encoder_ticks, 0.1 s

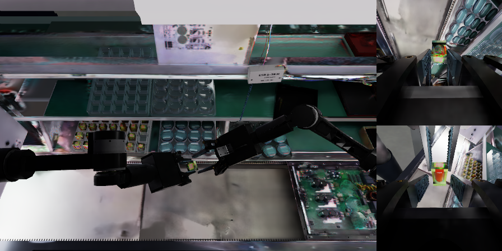R joints -9 30 -99 127 61 -92, 373 -99 280, -7 71 -70, 90 35 27, 45. L joints -8 72 -105 107 -63 -20, 357 -63 287, 40 -44 -80, 90 34 26, 31. Camera 58 -63 1016, 53 0 -85, 0 -100 0
1947,2386,923,3497,2745,1002,45,1954,2873,855,3267,1335,1824,31

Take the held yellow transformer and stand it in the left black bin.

1935,2402,926,3488,2731,1007,47,1954,2873,855,3267,1335,1824,29
